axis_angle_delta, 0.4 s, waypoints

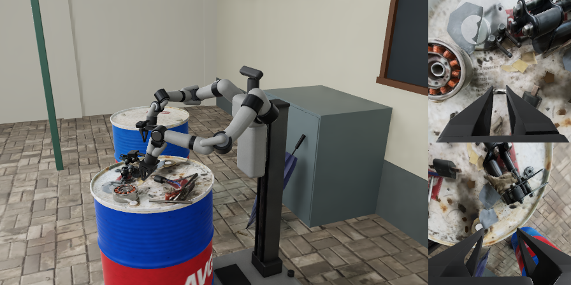R 503 -255 136, 19 17 -97, 64 -77 0, 62. L 596 3 53, 28 -22 -93, -62 -78 0, 23. Base. Camera 934 1631 824, -37 -86 -34, -92 39 0

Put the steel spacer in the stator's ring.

right position: 0.0 0.0 0.0; rotation: 0.76 0.34 -0.55 0.1; gripper: 6.2
left position: -0.1 0.4 0.2; rotation: 0.32 0.77 0.55 0.7; gripper: 1.9
